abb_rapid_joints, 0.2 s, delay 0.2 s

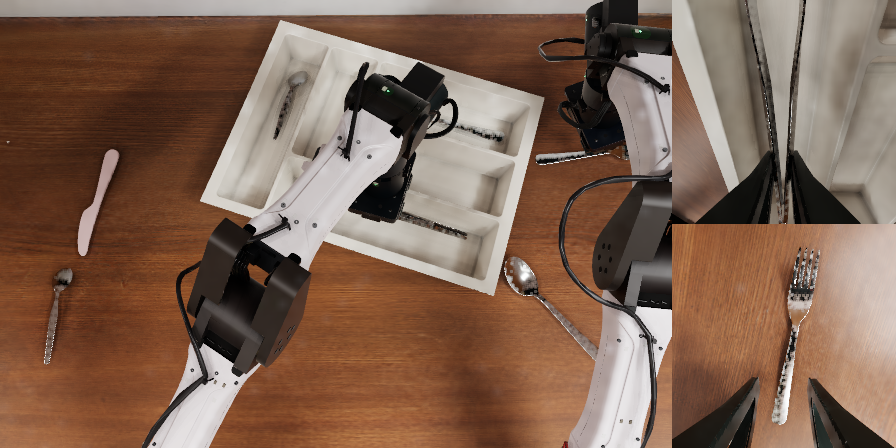R joints -7 143 129 -70 16 68, 500 -362 61, 6 -29 -95, -97 -22 1, 38. L joints -36 141 131 -79 4 -106, 385 -36 74, -6 -7 -100, 94 -34 -3, 14. Camera 59 51 903, 34 -3 -94, -2 -100 2
T_ROB_R: MoveAbsJ [-7.2,142.9,129.3,-69.9,16.5,68.3], vmax, fine, tool0;
T_ROB_R: g_MoveTo 38.0;
T_ROB_L: MoveAbsJ [-36.0,140.7,130.6,-79.4,4.1,-105.6], vmax, fine, tool0;
T_ROB_L: g_MoveTo 14.4;

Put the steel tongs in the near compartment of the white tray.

T_ROB_R: MoveAbsJ [-7.8,142.5,129.4,-70.2,18.8,70.6], vmax, fine, tool0;
T_ROB_R: g_MoveTo 38.8;
T_ROB_L: MoveAbsJ [-36.0,139.4,130.3,-79.2,4.1,-105.7], vmax, fine, tool0;
T_ROB_L: g_MoveTo 0.0;
